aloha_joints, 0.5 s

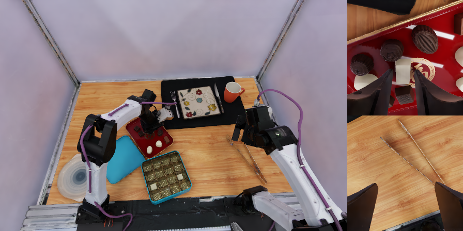R joints 11 58 59 -59 19 26, 229 -304 184, 55 -23 -80, -35 -94 3, 84. L joints -25 121 90 -48 15 49, 378 110 23, 7 -32 -95, -97 -25 1, 32. Camera -99 23 874, 55 -3 -83, -5 -100 1
[-0.433, 2.103, 1.570, -0.829, 0.258, 0.860, 0.38, 0.198, 1.013, 1.036, -1.037, 0.337, 0.454, 1.00]

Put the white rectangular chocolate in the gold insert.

[-0.433, 2.105, 1.564, -0.825, 0.258, 0.860, 0.08, 0.198, 1.013, 1.036, -1.037, 0.337, 0.454, 1.00]
